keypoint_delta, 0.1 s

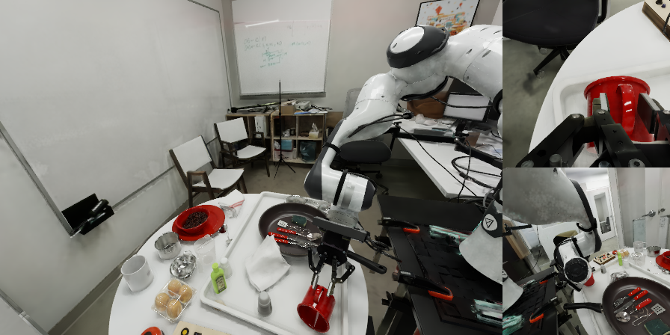R 149 565 350, -46 59 -66, -82 2 58, 35. Camera 681, -4 45 89, 100 9 0

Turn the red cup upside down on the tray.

R491505500489491499497490495
